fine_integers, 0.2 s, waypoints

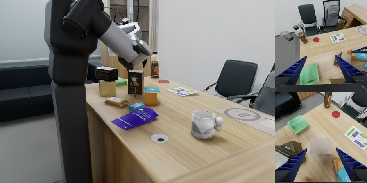R 397 140 187, 41 50 -76, 77 -64 0, 103. L 438 325 305, 77 -20 -61, -25 -97 0, 103. Camera -227 -1045 427, 45 84 -29, 88 -48 0
39743,13998,18673,-24425,-11520,-8989,10340,43824,32540,30513,26990,-3407,13349,10340

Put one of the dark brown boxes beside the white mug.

40115,14477,16398,-24495,-11518,-8902,10340,43824,32540,30513,26990,-3407,13349,10340
